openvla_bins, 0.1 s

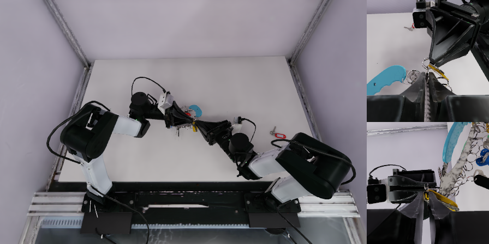R 65 6 786, -53 -70 47, 2 55 84, 2. L 24 -10 794, 99 8 -12, -13 85 -51, 2. Camera 853, -3 -49 -87

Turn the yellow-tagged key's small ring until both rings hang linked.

128 128 128 128 130 131 0 128 128 128 128 128 128 0
